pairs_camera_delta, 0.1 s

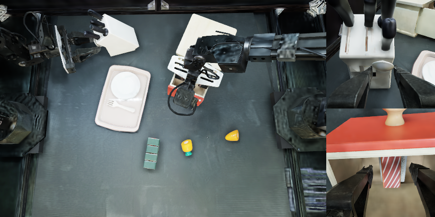R 94 -90 680, 2 21 98, -92 -37 10, 46. L -218 -210 679, 95 -24 19, 28 94 -21, 27. Camera 701, 1 -21 -98

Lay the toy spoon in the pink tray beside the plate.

R: position x=-4 y=-11 z=-55 rotation rx=+0.3 ry=-1.1 rz=+0.3 grip=-1 | L: position x=-6 y=+0 z=-8 rotation rx=+0.5 ry=+0.4 rz=+0.0 grip=-27
